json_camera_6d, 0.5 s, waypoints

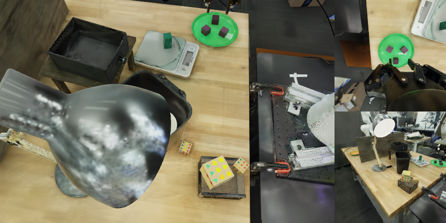R 176 -354 848, -2 44 90, -100 -9 2, 60. Camera 691, 2 -45 -90
{"arm": {"position": [0.176, -0.354, 0.848], "rotation": [-0.084, 0.896, -0.436, -0.996, -0.086, 0.016], "gripper": 0.060}}

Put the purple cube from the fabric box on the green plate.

{"arm": {"position": [0.187, -0.285, 0.770], "rotation": [-0.091, 0.890, -0.446, -0.996, -0.085, 0.034], "gripper": 0.060}}
